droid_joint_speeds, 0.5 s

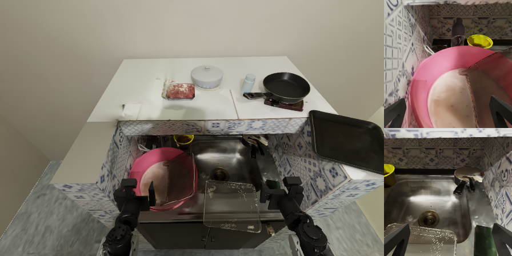R joints 30 -4 -3 127 -4 -27 1, 451 -244 431, 94 1 -34, 1 -100 0, 89. L joints -30 3 4 -125 4 26 0, 453 256 415, 93 2 -35, 2 -100 0, 89. Torso joints -100. Base. Camera 159 60 1032, 69 0 -72, 0 -100 0

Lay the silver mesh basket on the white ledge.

[0.00, 0.00, 0.00, 0.00, 0.00, 0.00, 0.00, 0.01, 0.00, 0.00, 0.00, 0.00, 0.00, 0.00, 0.00, 0.01, 0.000, 0.051, 0.000, 0.000]
